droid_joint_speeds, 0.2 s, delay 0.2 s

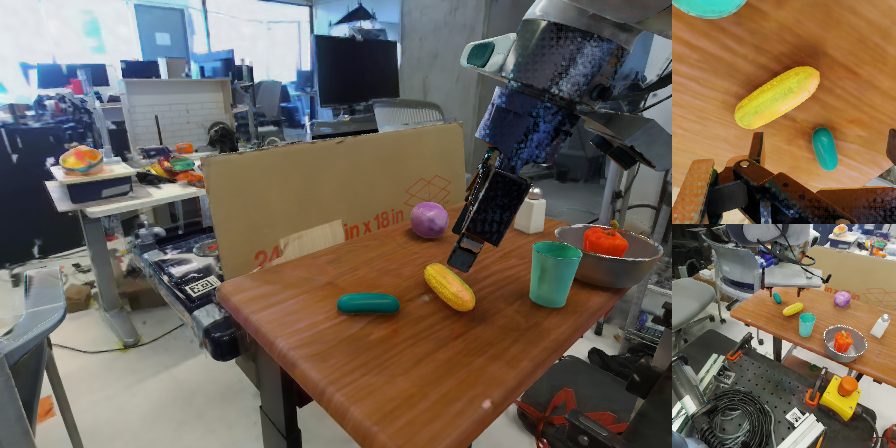R joints 21 12 -5 -144 55 171 -72, 506 105 79, 27 20 -94, -58 82 1, 88. Camera 275 431 253, 76 -55 -35, -59 -81 -1

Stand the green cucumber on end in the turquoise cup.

[-0.19, 0.14, 0.22, 0.16, 0.31, -0.04, -0.58, 0.00]
